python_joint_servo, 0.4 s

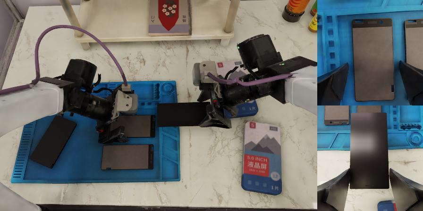R joints 21 97 63 -30 -50 -57, 290 -65 95, -4 82 -57, 100 4 -1, 67. L joints -13 99 51 -27 45 70, 282 137 22, 0 -74 -67, -100 -1 1, 85. Camera 1 1 701, 45 6 -89, 3 -100 -5
right.servo_j([0.375, 1.700, 1.093, -0.530, -0.872, -1.002])
right.gripper.move(0.067)
left.servo_j([-0.231, 1.728, 0.887, -0.476, 0.793, 1.220])
left.gripper.move(0.085)

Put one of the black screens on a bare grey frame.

right.servo_j([0.415, 1.694, 1.063, -0.443, -0.844, -0.922])
right.gripper.move(0.055)
left.servo_j([-0.205, 1.663, 0.884, -0.490, 0.814, 1.244])
left.gripper.move(0.086)
